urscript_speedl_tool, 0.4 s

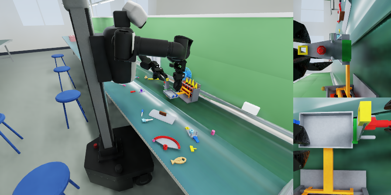R 262 546 1035, 0 100 0, 92 0 38, 10. L 169 497 1156, 38 26 -89, 92 -2 39, 27. Camera 647, 0 51 86, 100 0 0

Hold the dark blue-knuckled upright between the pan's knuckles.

speedl(in_tool([-0.116, 0.061, -0.153, 0.01, 0.00, -0.01]), a=5) # right
rq_move(226) # right
speedl(in_tool([0.000, 0.000, 0.000, 0.00, 0.00, 0.00]), a=5) # left
rq_move(182) # left
